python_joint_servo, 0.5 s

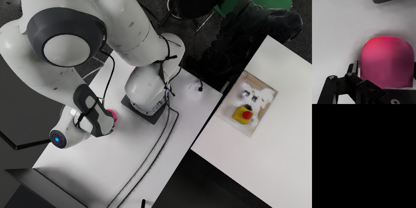R joints -91 -23 -120 -156 -43 143 25, -109 -275 14, 8 28 -96, 96 -28 0, 88. Camera 89 -130 954, -4 6 -100, 83 56 0
arm.servo_j([-1.586, -0.398, -2.098, -2.731, -0.750, 2.493, 0.442])
arm.gripper.move(0.088)

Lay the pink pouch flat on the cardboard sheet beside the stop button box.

arm.servo_j([-1.586, -0.399, -2.100, -2.729, -0.750, 2.505, 0.442])
arm.gripper.move(0.083)
